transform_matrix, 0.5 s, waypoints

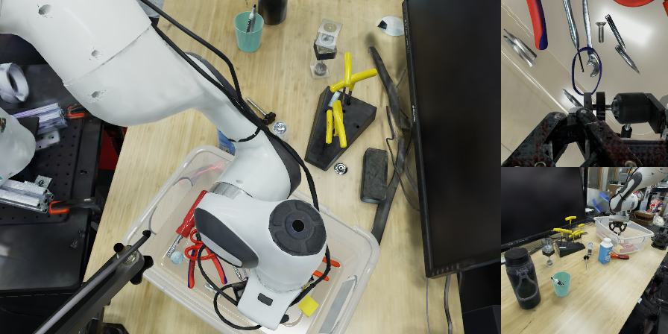R 562 -349 31, -7 -7 -100, 97 21 -8, 54. Camera 517 -466 815, 3 45 -89, 100 -6 0
matrix: -0.220 0.973 -0.068 0.562 0.974 0.215 -0.070 -0.349 -0.053 -0.081 -0.995 0.031; gripper: 0.054

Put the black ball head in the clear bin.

matrix: -0.216 0.974 -0.065 0.566 0.974 0.209 -0.090 -0.353 -0.074 -0.083 -0.994 0.024; gripper: 0.013
